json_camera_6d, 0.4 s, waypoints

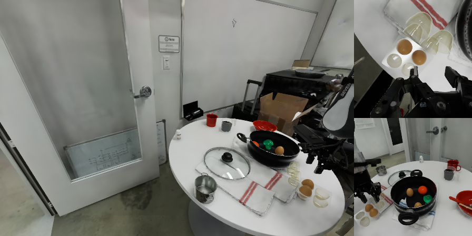R 587 210 613, -1 90 43, 22 -42 88, 51. Camera 582, 1 -89 -45
{"arm": {"position": [0.587, 0.210, 0.613], "rotation": [-0.975, -0.106, 0.195, 0.221, -0.422, 0.879], "gripper": 0.051}}

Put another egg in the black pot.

{"arm": {"position": [0.592, 0.242, 0.607], "rotation": [-0.961, -0.132, 0.244, 0.277, -0.432, 0.858], "gripper": 0.051}}
